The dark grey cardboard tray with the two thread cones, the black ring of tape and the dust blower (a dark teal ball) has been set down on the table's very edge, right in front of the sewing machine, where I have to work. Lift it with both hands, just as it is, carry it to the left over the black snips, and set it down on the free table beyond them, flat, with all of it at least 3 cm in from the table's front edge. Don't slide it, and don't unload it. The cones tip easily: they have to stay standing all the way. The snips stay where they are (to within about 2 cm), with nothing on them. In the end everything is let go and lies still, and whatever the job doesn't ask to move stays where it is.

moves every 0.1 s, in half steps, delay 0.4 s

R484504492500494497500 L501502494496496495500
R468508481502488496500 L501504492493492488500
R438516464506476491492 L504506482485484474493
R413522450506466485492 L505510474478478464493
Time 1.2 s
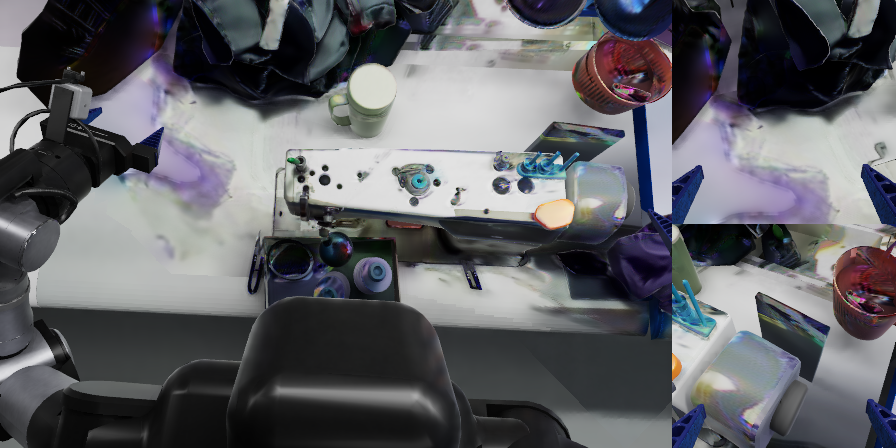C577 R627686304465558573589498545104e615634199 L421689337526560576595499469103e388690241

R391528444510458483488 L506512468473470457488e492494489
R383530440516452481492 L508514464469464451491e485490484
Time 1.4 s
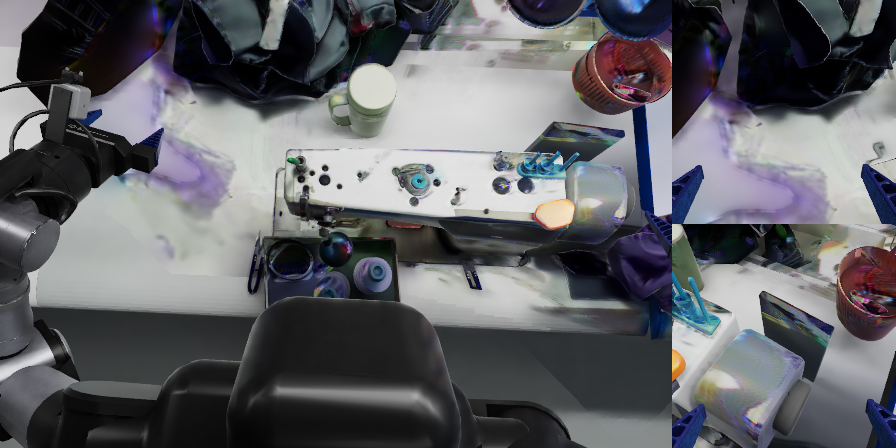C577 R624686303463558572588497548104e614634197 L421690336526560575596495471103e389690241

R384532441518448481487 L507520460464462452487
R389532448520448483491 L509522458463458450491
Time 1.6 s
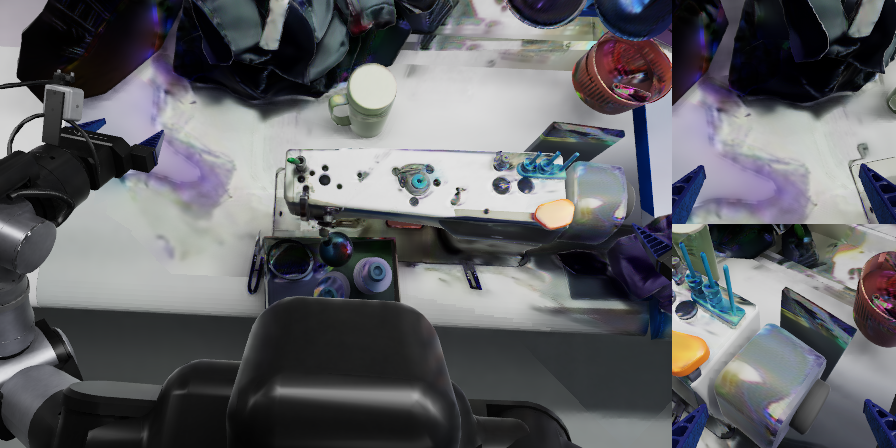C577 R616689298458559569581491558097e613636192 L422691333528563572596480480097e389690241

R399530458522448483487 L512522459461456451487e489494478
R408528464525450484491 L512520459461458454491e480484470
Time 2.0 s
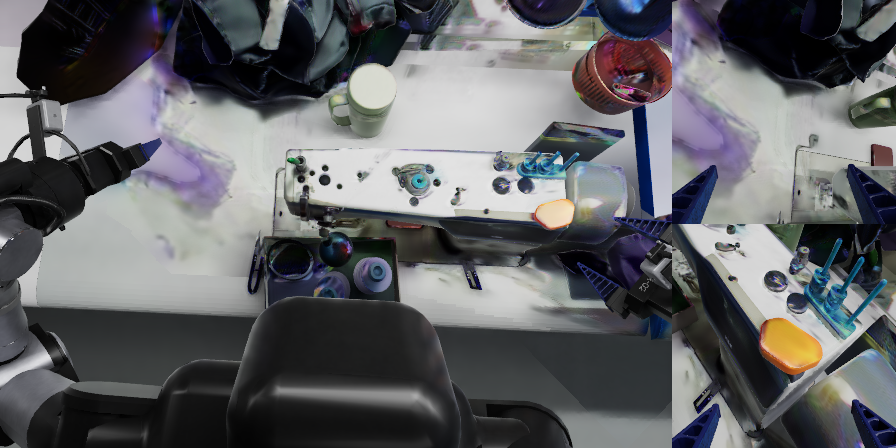C577 R593695286443558559553471580081e609643183 L424695325532569564582445518081e388690239

R434526482526454485487 L516526458459454458487e489490471
R440526487526456485491 L515526459459452461491e480482463
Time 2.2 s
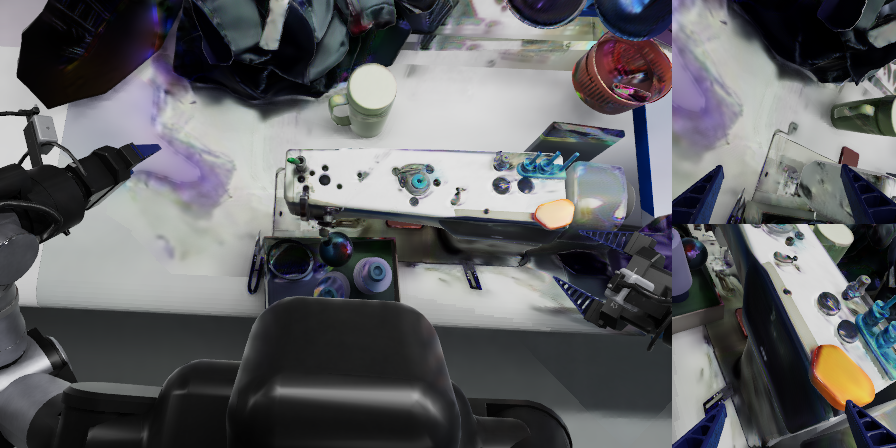C577 R582699282435556551530458585071e608647181 L426697320535573558562435544071e387690236

R447526492528456484487 L513530458454452465487
R451526494528458484491 L517528460455452466491
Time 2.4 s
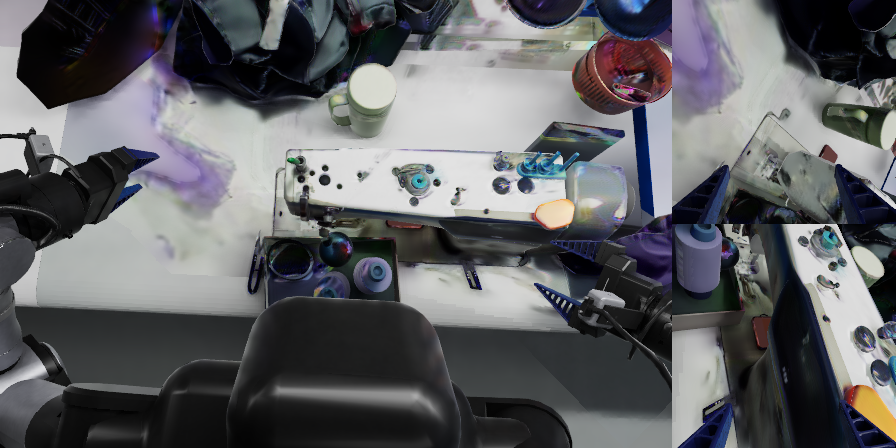C577 R575702279430556545512448584063e608651182 L428700316538576553541435563064e387689234

R456524498526458485487 L519530461456450468487e487488470
R460524500525458484491 L520532460456450468491e481478462
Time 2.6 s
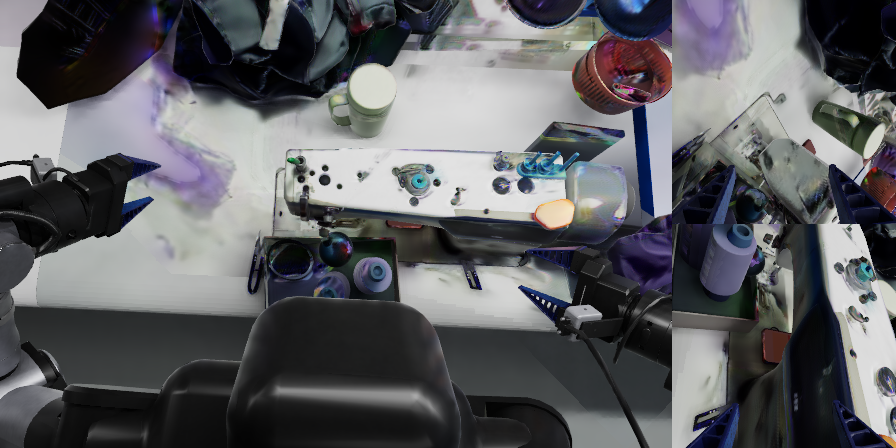C577 R569705278427556539496439579055e608654184 L429703311540578548519442579056e385689231

R466528505524460482491 L519534458453450473491
R469528505522460483495 L522532459453450473495
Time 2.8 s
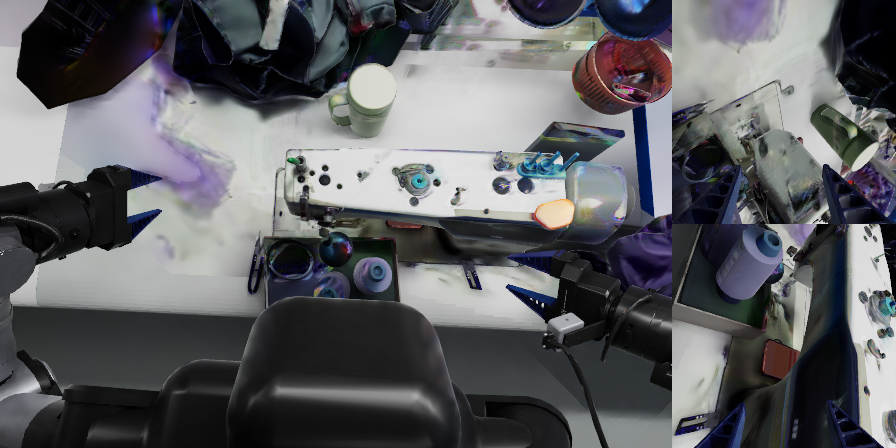C577 R565707278425556535484433573049e609656185 L430705309541580544502452587049e385688229

R472528506521460482500 L523532461452448476500e490486480
R474528509520462480500 L523534461451446477500e486480478
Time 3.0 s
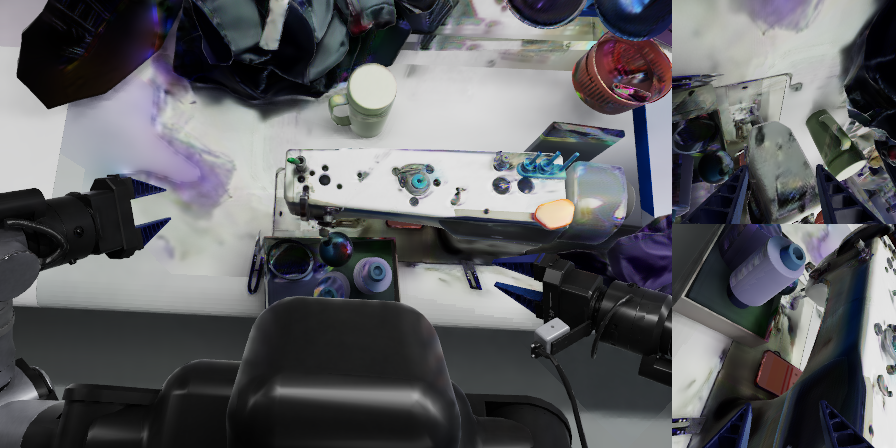C577 R561709278424558529469428562041e610658189 L432708305543582539479468592041e384687226

R474528509517464480500 L522536459451448481500
R473530507516462478500 L526536461451448481500
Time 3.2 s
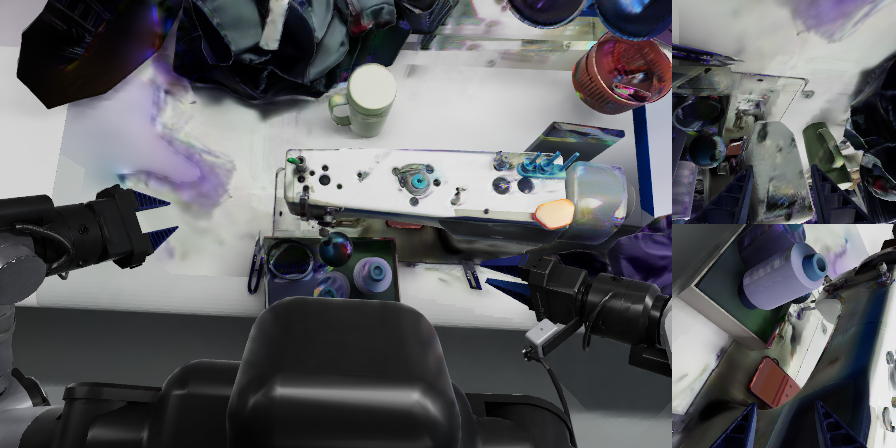C577 R558712279424561523456426550037e612660193 L434711301545583532459487590037e383686224

R474532505515464476500 L525536464451448484500
R474532505512466476500 L525536464452448486500e494490495
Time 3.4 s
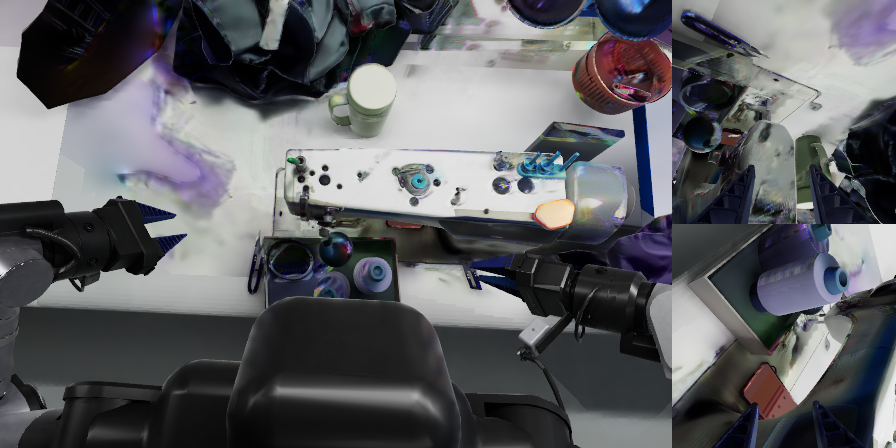C577 R555716280426566516442427535037e614660200 L437715296546585525436512576037e382685222

R473530500508468477500 L525532467456450491500e490488497
R473530500507470475500 L522532466457454492500
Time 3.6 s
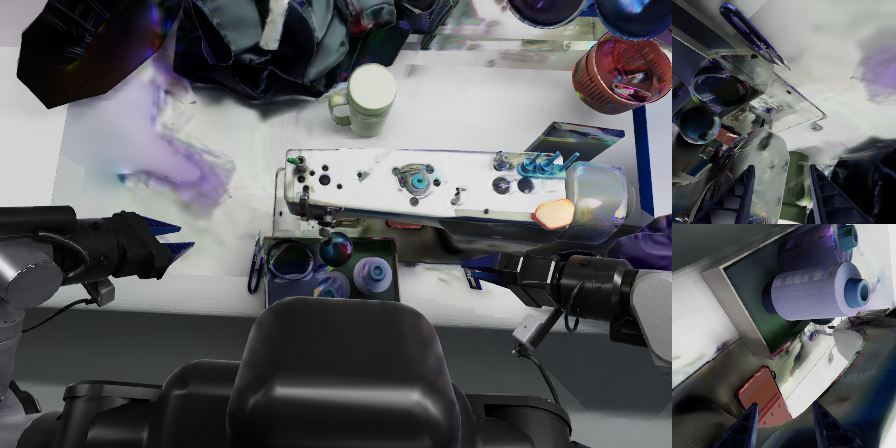C577 R553719280429570511434429525037e615659204 L439718293547586520427526563037e382685222

R476526498504476479500 L521528474464464495500
R478522497502480483500 L517524480469470495500
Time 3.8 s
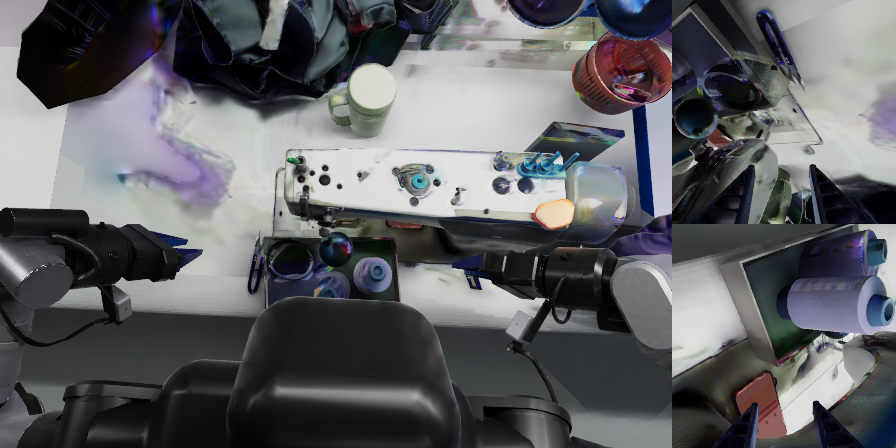C577 R551722281435576506426435514037e617658210 L442722290549586515418540541037e382685221

R485516496500488487500 L512516489480478497500
R489508498501492492500 L508510491489486498500e494490502
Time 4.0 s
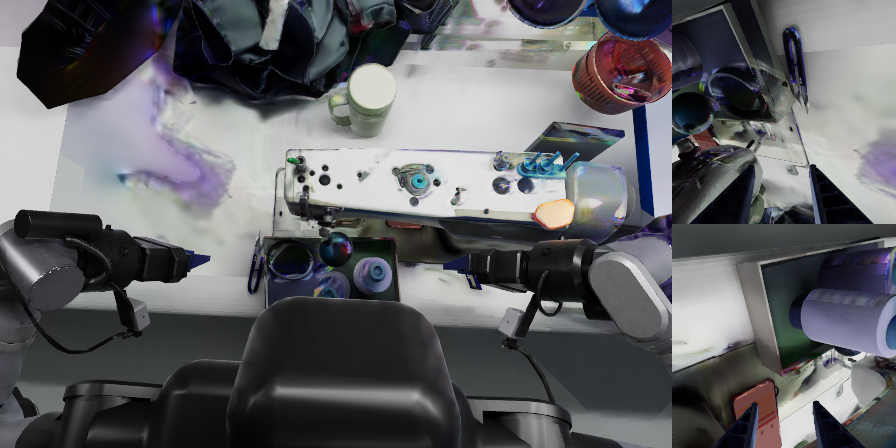C577 R548726281442581502419442504037e617657216 L444725286549587509414547518037e382684221

R495504496 L505504496494494499500e491486502
R496502498 L499502496
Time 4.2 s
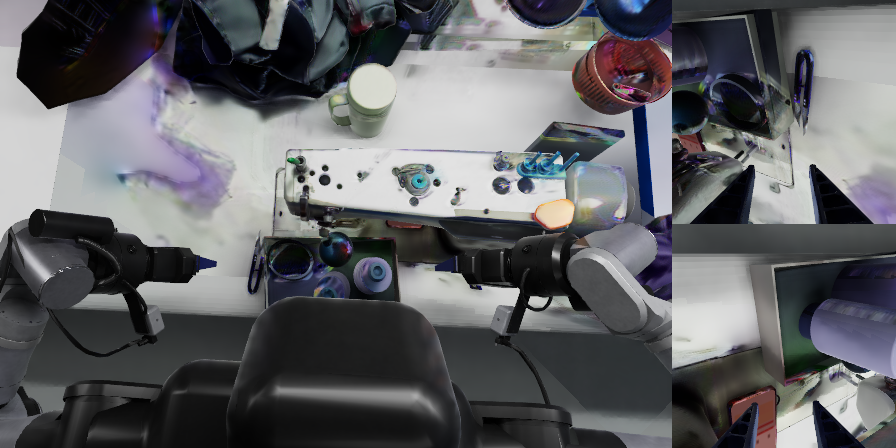C577 R546728281448585498415448497037e617658222 L446728283550587504413550500037e383685222

hold
hold
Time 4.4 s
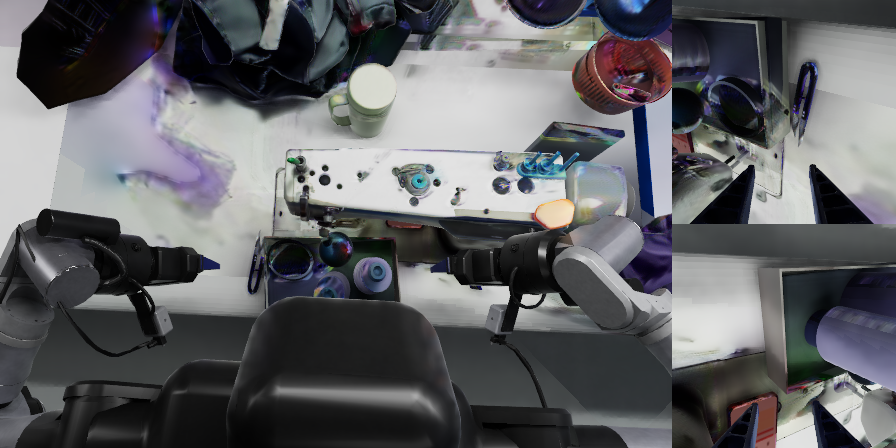C577 R545729281450587498413450495037e617658224 L447729283550586504414550495037e382684222

hold
hold
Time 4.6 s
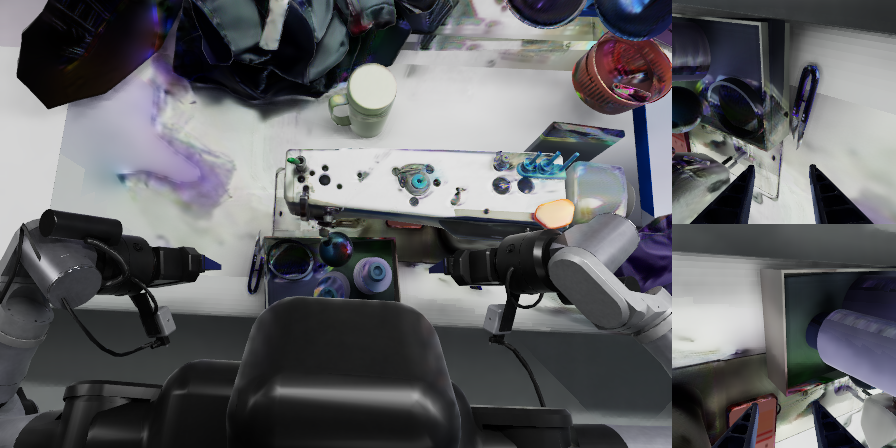C577 R545729281450587497413450495037e617658224 L447729283550586503414550495037e382684222

R496510501503502500500 L511508494503498500500
R491518502506504501500 L520518490506496501500
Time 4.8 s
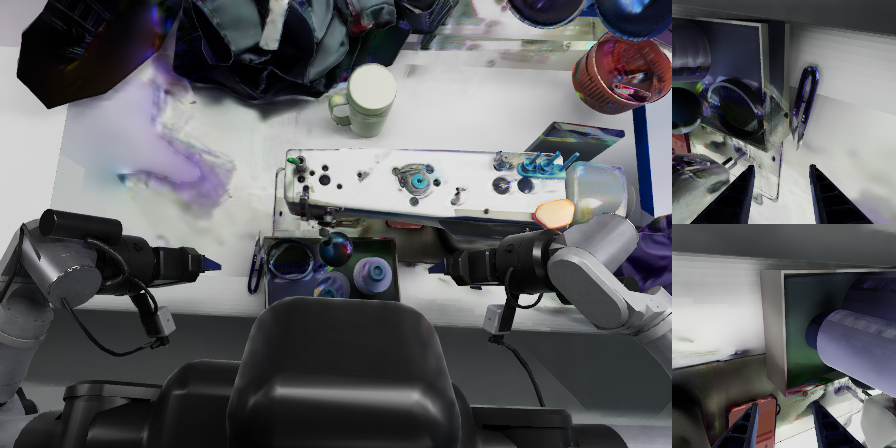C577 R545729281450587497413450495037e617658224 L447729283550586503414550495037e382684222

R482534499508506501500 L537536480510494500500
R477546502511508502500 L547548475516492501500
R470550500512508503500 L554550472516492498500
R468552501512508503500 L552550476514492499500
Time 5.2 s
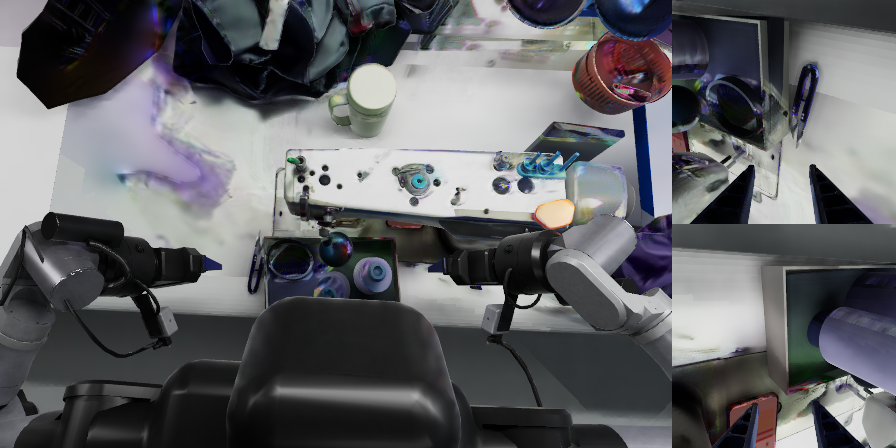C577 R544731281450587500413450495037e617660223 L448730282550587506414550494037e383685220

R467552502511506502500 L548552484514492499500
R468550504511508502500 L547550490514494499500
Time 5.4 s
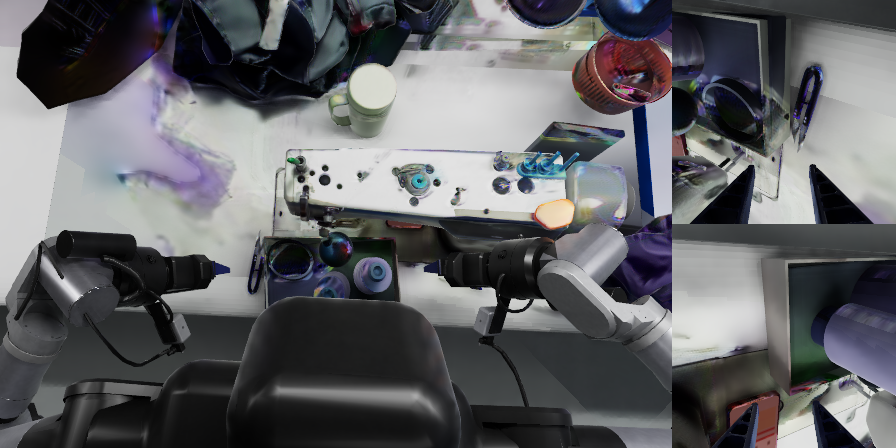C577 R542736282450587506413451495037e616663221 L452736281548587513413549495037e386688214

R468546504507504502500 L540546493506496498500
R471544501 L535544497e545530487
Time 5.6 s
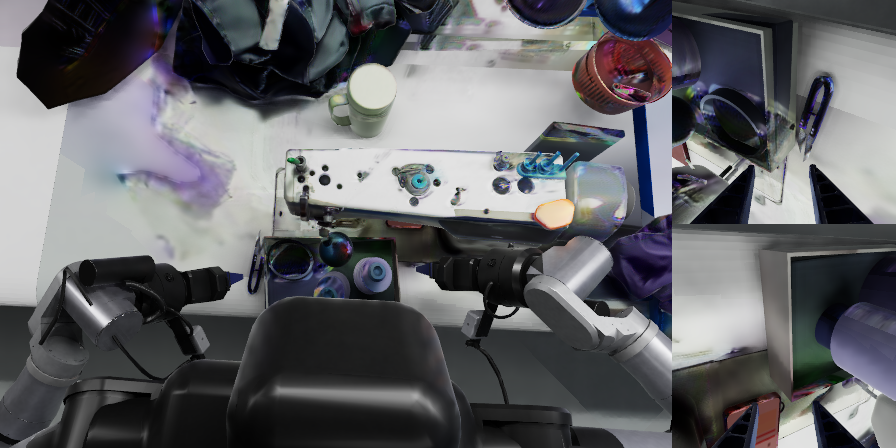C577 R540741283450586512413450495037e615668219 L457741279547586520413549494037e391692207

R480536507 L525538504e538526497
R484532505 L522530506
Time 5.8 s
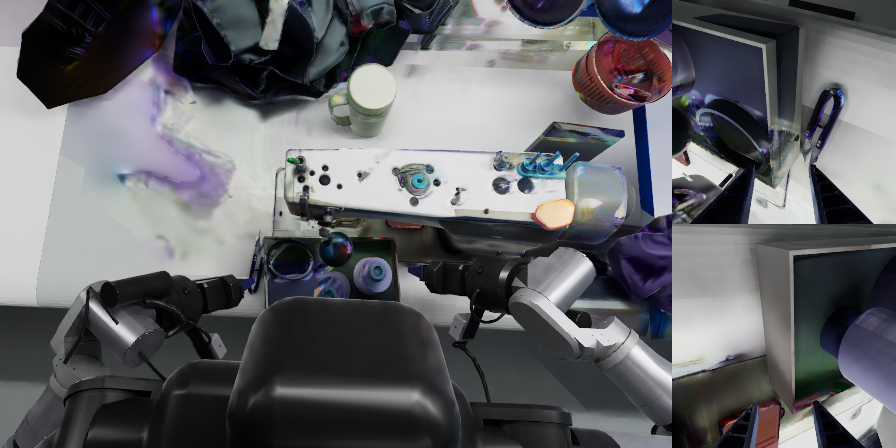C577 R536747284450585518413450495037e612675216 L463747279547584527413550495037e397695201

R488522504 L513520508
R492514503 L509512506
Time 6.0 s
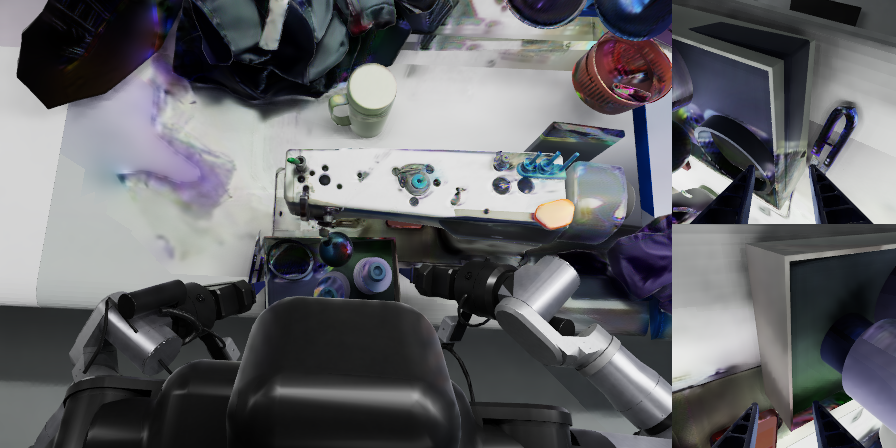C577 R533751284450585518414450495037e610678216 L465751278547584527414550495037e400697200

R498506501 L504506502
hold
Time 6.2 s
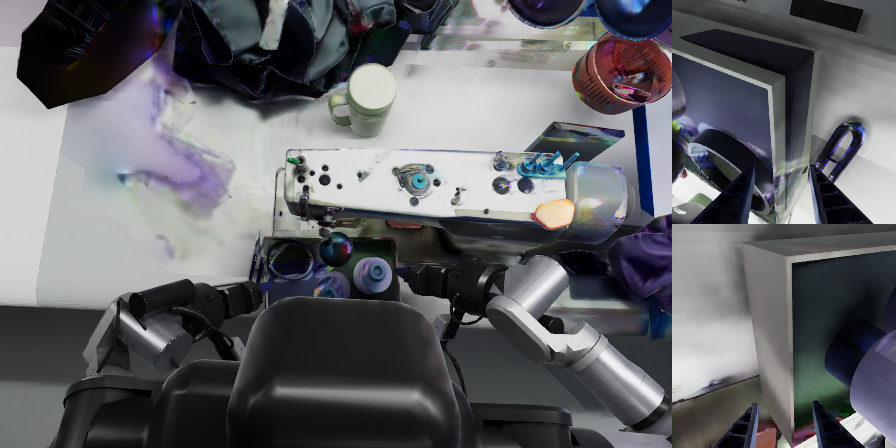C577 R532754285450585518414450495037e608681217 L467754279547584527414550495037e403699200

hold
hold
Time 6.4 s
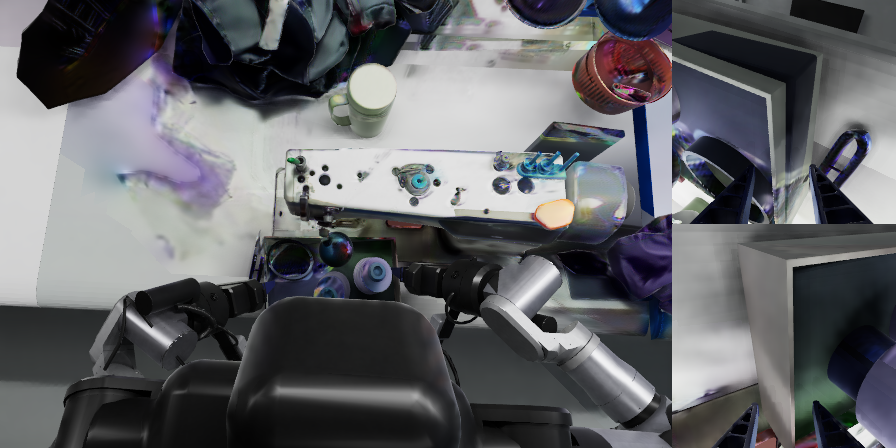C577 R531755285450585518414450495037e607683217 L468755279547584526414550495037e403700200

R500500500500500500463 L503500500500500500464
R500500500500500500463 L503500500500500500464
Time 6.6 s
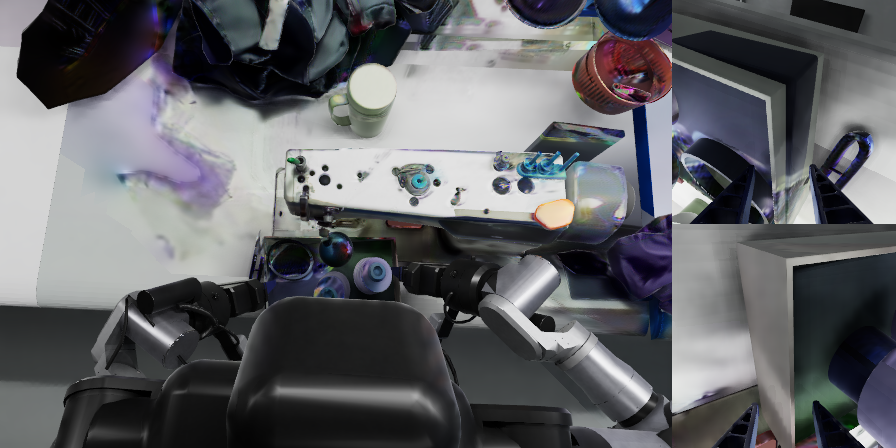C577 R531756285450585518414450495037e607683217 L468755279547584527414550495037e404700200

R500500500500500500478 L500500500500500500478
R500500500500500500490 L503498500500500500489
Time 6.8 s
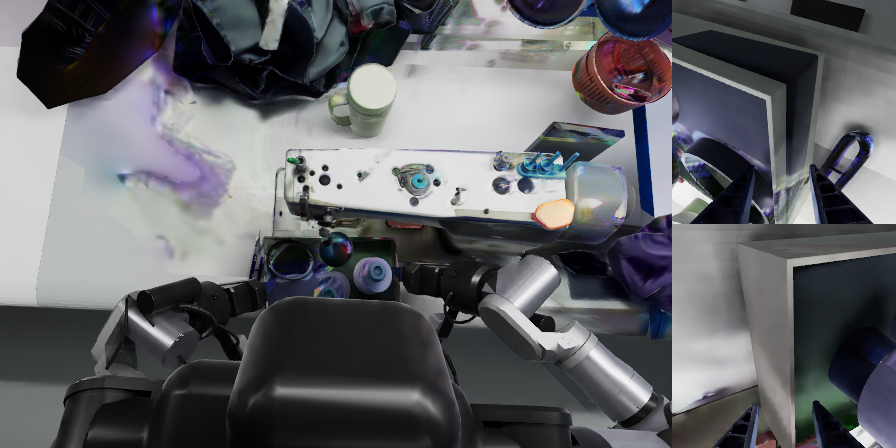C577 R531756285450585518414450495037e607683217 L468755279547584527414550495037e404700200

R500500500500500500490 L503498500500500500489
R500500500500500500490 L503498500502500499489
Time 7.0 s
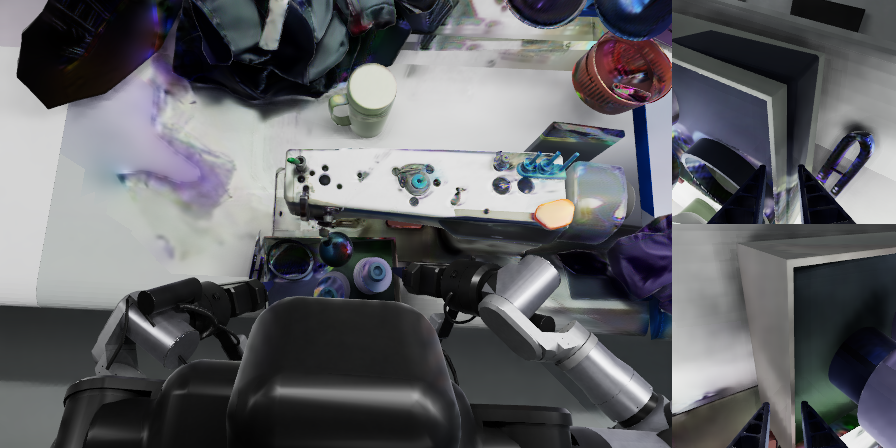C577 R531756285450585518414450495011e607683217 L468756279547584527413550495012e404700200

R500496500 L503494500
R500492500 L503490500
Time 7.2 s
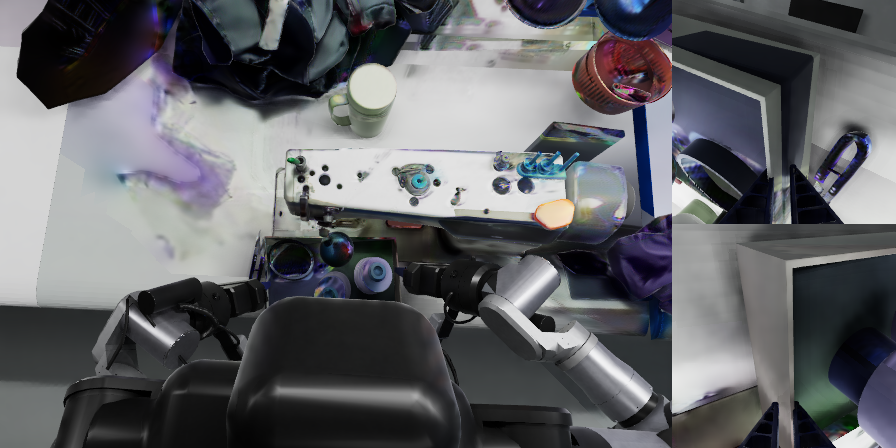C577 R531756285450585518414450495011e607683217 L468756279547584527413550495012e404700200

R498486494 L502484496
R497480490 L501478492
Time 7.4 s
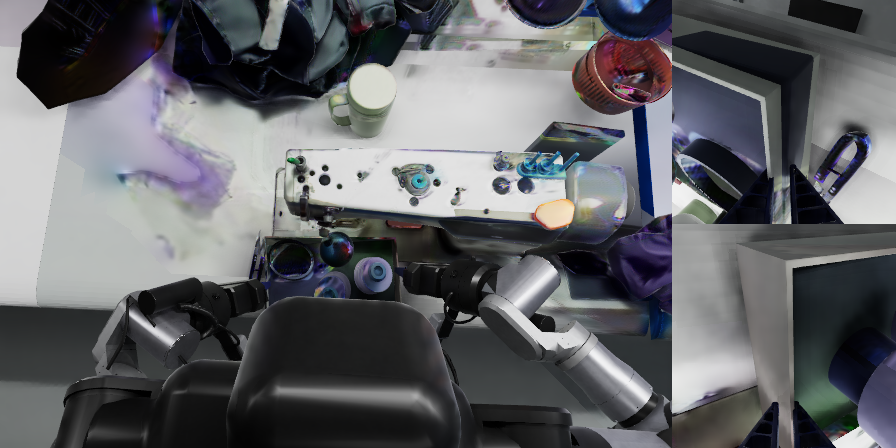C577 R531756285450585518414450495011e607683217 L468756279547584527413550495012e404700200

R496476478501502502490 L500474483500502500490
R497474470501504502490 L499474478502504499490
